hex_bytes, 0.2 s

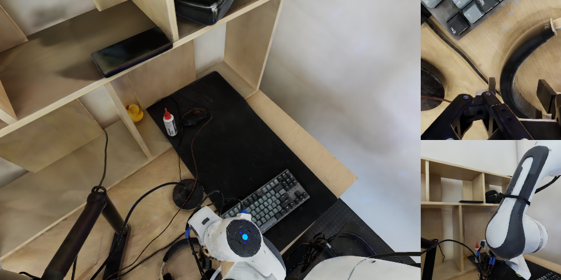R -22 803 41, -26 97 3, -7 1 -100, 53. Camera 885, 1 89 46, 100 -1 0

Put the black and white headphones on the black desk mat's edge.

8007FD8E7800800800664
